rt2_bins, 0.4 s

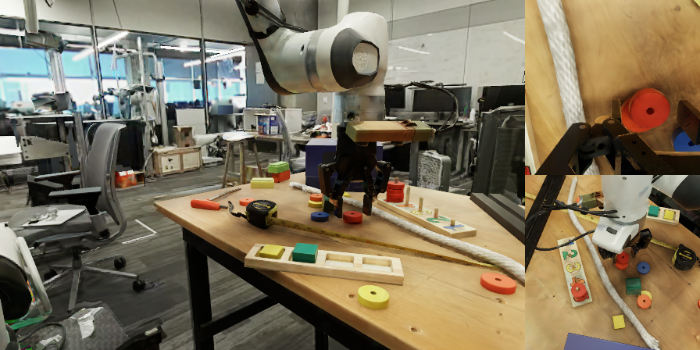R 585 58 24, -1 0 -100, -90 44 1, 53. Camera 63 -305 233, 62 75 -21, 77 -64 -2

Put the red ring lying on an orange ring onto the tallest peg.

0 128 128 130 128 128 128 255
